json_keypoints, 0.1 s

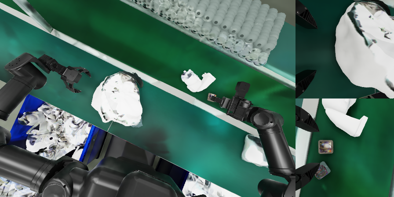R 538 -358 84, 34 2 -94, 7 -100 1, 76. L 352 429 43, -8 -44 -89, -99 17 0, 94. Camera 277 92 880, 15 -5 -99, 33 -94 9
{"right": {"points": [497.8, -359.7, 196.9, 535.0, -309.9, 83.6, 541.8, -405.5, 84.4]}, "left": {"points": [361.1, 482.4, 150.0, 295.6, 438.5, 43.0, 408.4, 419.6, 42.8]}}

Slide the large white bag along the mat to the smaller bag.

{"right": {"points": [497.7, -359.8, 196.7, 534.9, -309.7, 83.5, 541.9, -405.7, 84.2]}, "left": {"points": [361.6, 480.7, 149.9, 297.4, 436.7, 42.7, 407.7, 418.0, 42.8]}}
